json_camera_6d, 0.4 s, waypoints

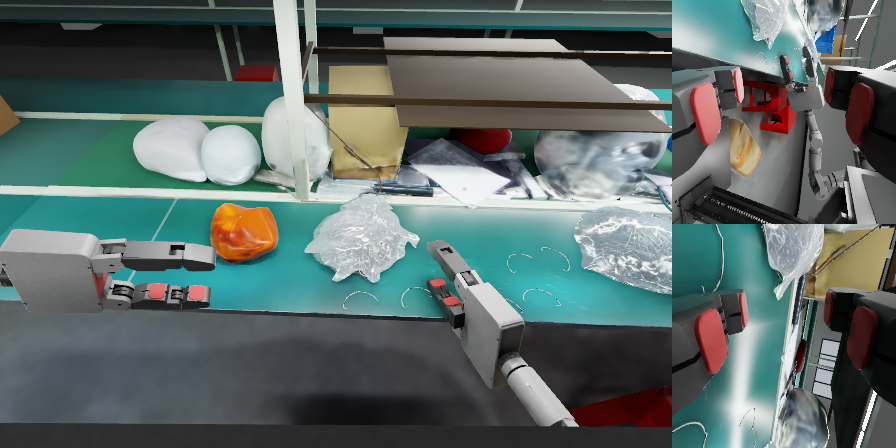R 257 110 822, -18 -47 87, -13 -86 -49, 106. L -259 110 633, 93 9 37, 33 -66 -68, 106. Base. Head 0 46. Camera 741, 0 -69 -72
{"right": {"position": [0.257, 0.110, 0.822], "rotation": [-0.976, 0.196, -0.093, -0.126, -0.861, -0.492], "gripper": 0.106}, "left": {"position": [-0.259, 0.110, 0.633], "rotation": [-0.179, -0.747, 0.640, 0.332, -0.658, -0.676], "gripper": 0.106}, "base": [0.000, 0.000, 0.000], "head": [0.000, 0.799]}

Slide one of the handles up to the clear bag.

{"right": {"position": [0.251, 0.112, 0.822], "rotation": [-0.976, 0.195, -0.094, -0.125, -0.862, -0.492], "gripper": 0.106}, "left": {"position": [-0.259, 0.110, 0.633], "rotation": [-0.179, -0.747, 0.640, 0.333, -0.658, -0.675], "gripper": 0.106}, "base": [0.000, 0.000, 0.000], "head": [0.000, 0.799]}
